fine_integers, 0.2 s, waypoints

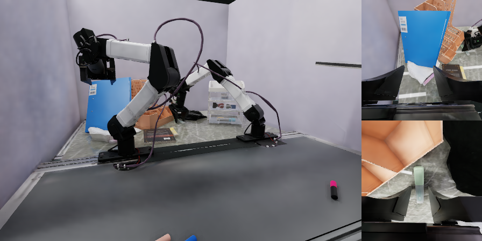R 436 -48 18, 36 8 -93, 22 -98 0, 52. L 229 390 280, 95 -7 -30, -7 -100 0, 86. Camera -677 316 307, 92 -31 -24, -32 -95 0
43573,-4834,1791,-30300,-3409,-5832,5219,22883,38976,28049,25028,-882,18297,8620

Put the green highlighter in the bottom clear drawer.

43562,-4826,1752,-30301,-3446,-5828,4831,22873,38939,27994,25048,-754,18209,8680
